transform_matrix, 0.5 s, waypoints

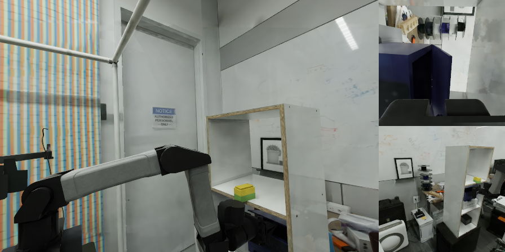R 595 -181 -88, 99 7 -11, 11 4 99, 0. Camera 67 -453 236, 58 81 4, 81 -58 -4
matrix: -0.072 0.111 0.991 0.595 0.997 0.041 0.068 -0.181 -0.034 0.993 -0.114 -0.088; gripper: 0.000

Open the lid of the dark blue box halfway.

matrix: -0.060 0.071 0.996 0.605 0.998 0.041 0.057 -0.180 -0.037 0.997 -0.073 -0.076
